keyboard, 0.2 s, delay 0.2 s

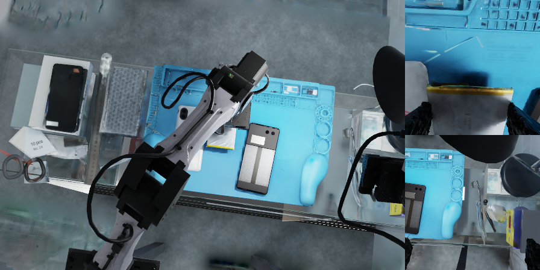R 327 820 99, 5 88 48, 99 0 -10, 94. L 50 1103 241, -1 100 -2, 99 1 -11, 64. Camera 1142, 0 98 18, 100 0 0

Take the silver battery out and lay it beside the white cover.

L> f5 w1 x4
